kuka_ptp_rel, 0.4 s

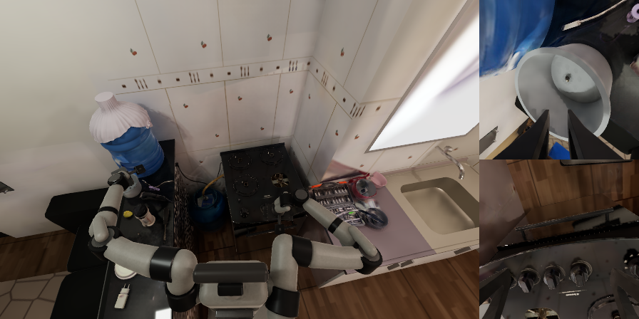R joints -16 82 -14 -141 -21 -47 -87, 312 -204 174, 1 -5 -100, 6 100 -5, 89. L joints -63 69 -56 -69 4 23 -49, 509 570 258, 39 27 -88, -72 -51 -48, 16. Camera -104 -34 1159, 63 1 -77, -2 -100 -3

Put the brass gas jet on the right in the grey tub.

L: PTP_REL {A1 -2.47, A2 11.34, A3 -5.51, A4 -10.28, A5 6.53, A6 -5.81, A7 -0.61}
L: GRIP(15.7)
